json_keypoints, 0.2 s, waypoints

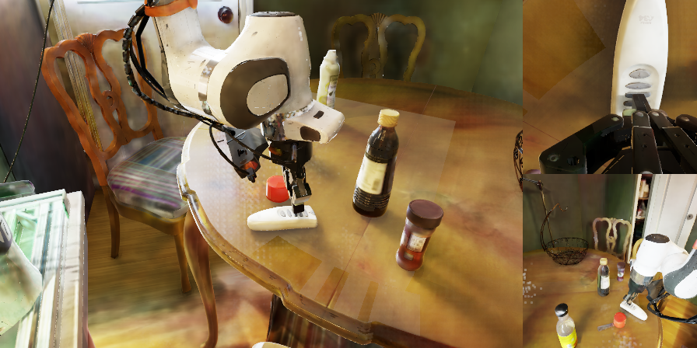R 489 46 39, 16 -3 -99, 19 98 0, 0. Camera 224 -419 456, 32 78 -55, 93 -37 1
{"arm": {"points": [470.0, 49.4, 157.1, 487.0, 36.1, 38.7, 490.9, 55.8, 38.7]}}

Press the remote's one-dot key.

{"arm": {"points": [470.9, 48.9, 155.7, 487.8, 35.6, 37.2, 491.7, 55.6, 37.3]}}
